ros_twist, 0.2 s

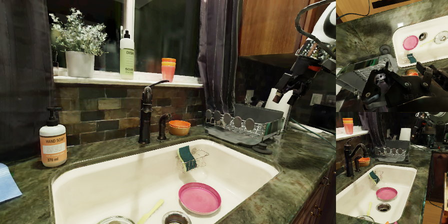R 390 -92 234, 32 4 -95, 14 99 9, 88. Camera 119 608 294, 81 -55 -20, -54 -84 7

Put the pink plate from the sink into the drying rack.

twist: {linear: {x: 0.063, y: 0.169, z: -0.193}, angular: {x: -0.18, y: 0.19, z: 0.27}}
gripper: {position: 0.082}
